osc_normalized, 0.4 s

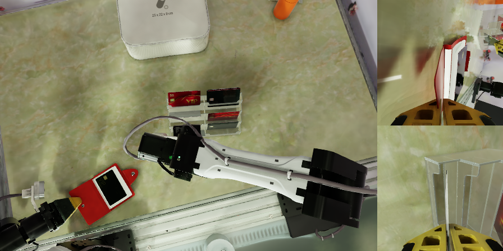R 236 -5 65, 35 -12 -93, 92 -15 37, 0. L 138 332 31, 30 -83 -47, 16 -44 88, 1. Camera 144 17 808, 16 -4 -99, -23 -97 0

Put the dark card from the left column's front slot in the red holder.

[0.004, 0.240, 0.104, 0.224, 0.245, -0.238, 1.00, 0.000, 0.000, 0.000, 0.000, 0.000, 0.000, 1.00]
